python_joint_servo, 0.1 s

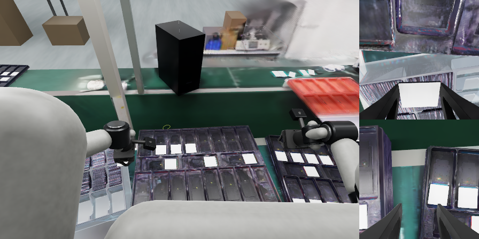R joints 12 37 18 -118 31 69 -8, 491 -373 90, 52 1 -85, 1 -100 -1, 41. L joints -22 57 -52 -115 -31 53 -65, 420 252 53, -1 10 -99, -99 -16 -1, 47. Torso joints 720. Base. Camera 62 56 656, 69 -1 -73, 1 -100 2
right.servo_j([0.204, 0.653, 0.306, -2.052, 0.547, 1.208, -0.138])
right.gripper.move(0.041)
left.servo_j([-0.388, 1.002, -0.899, -2.011, -0.549, 0.920, -1.142])
left.gripper.move(0.047)
torso.move(0.720)
base.move(0.000, 0.000, 0.000)

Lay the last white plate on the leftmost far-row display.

right.gripper.move(0.042)
left.servo_j([-0.425, 0.905, -0.923, -1.957, -0.594, 0.924, -1.182])
left.gripper.move(0.043)
